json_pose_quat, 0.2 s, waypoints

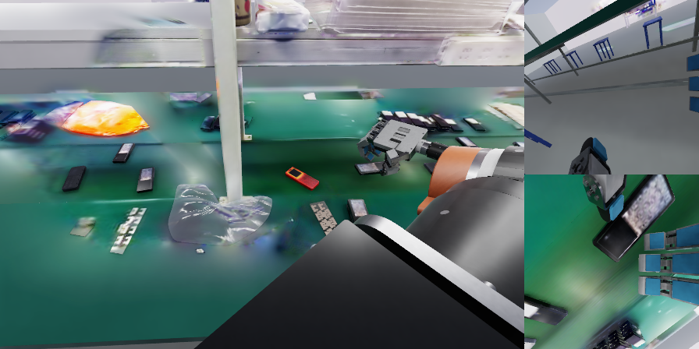R 357 -784 90, -5 -36 -93, -86 49 -14, 40, tips -99 -60 140, -106 -122 140, -73 -127 132, -47 -142 128. L 297 482 -146, 88 30 -38, 29 -95 -8, 144, tips -104 36 147, -157 205 127, -127 221 127, -95 235 127. Base. Head -40 43. Camera 112 -39 662, 56 -47 -68, -64 -77 0
{"right": {"position": [0.357, -0.784, 0.090], "rotation": [0.114, 0.483, -0.856, 0.148], "gripper": 0.040, "thumb": [-0.099, -0.060, 0.140], "index": [-0.106, -0.122, 0.140], "middle": [-0.073, -0.127, 0.132], "ring": [-0.047, -0.142, 0.128]}, "left": {"position": [0.297, 0.482, -0.146], "rotation": [0.114, -0.823, -0.101, -0.546], "gripper": 0.144, "thumb": [-0.104, 0.036, 0.147], "index": [-0.157, 0.205, 0.127], "middle": [-0.127, 0.221, 0.127], "ring": [-0.095, 0.235, 0.127]}, "base": [0.000, 0.000, 0.000], "head": [-0.696, 0.751]}

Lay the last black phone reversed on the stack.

{"right": {"position": [0.352, -0.752, 0.091], "rotation": [0.091, 0.600, -0.778, 0.161], "gripper": 0.038, "thumb": [-0.099, -0.060, 0.139], "index": [-0.107, -0.122, 0.140]}, "left": {"position": [0.298, 0.482, -0.146], "thumb": [-0.105, 0.035, 0.147], "middle": [-0.127, 0.222, 0.126]}, "base": [0.000, 0.000, -0.001], "head": [-0.696, 0.749]}
